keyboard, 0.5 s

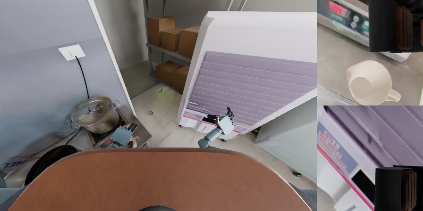R 458 616 398, -20 70 68, -97 -6 -22, 145, tips -79 -43 124, -125 -204 92, -101 -217 86, -14 -82 62, 5 -92 53. L -234 669 238, -29 95 -7, -7 5 100, 146, tips -81 47 121, -118 210 87, -92 222 83, -12 82 61, 8 92 53. Base. Camera 934, -1 77 64, 100 1 0

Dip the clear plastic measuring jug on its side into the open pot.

R> f6 L> f5
